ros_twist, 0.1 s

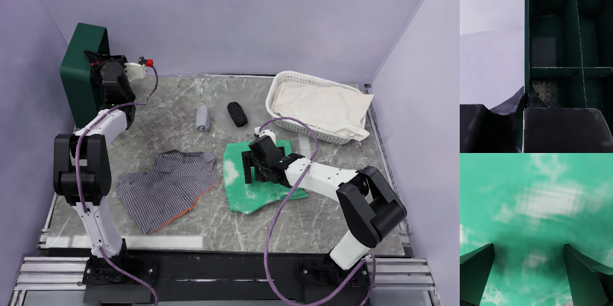R 309 -108 43, 56 10 -82, 18 -98 0, 83. L 561 417 304, 87 49 5, -4 17 -98, 3. Camera -147 22 964, 50 -2 -87, 0 -100 3

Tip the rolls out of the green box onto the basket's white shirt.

right_twist: {linear: {x: 0.006, y: 0.003, z: 0.008}, angular: {x: 0.02, y: -0.04, z: -0.01}}
right_gripper: {position: 0.084}
left_twist: {linear: {x: -0.006, y: 0.005, z: -0.020}, angular: {x: 0.04, y: 0.09, z: 0.00}}
left_gripper: {position: 0.000}
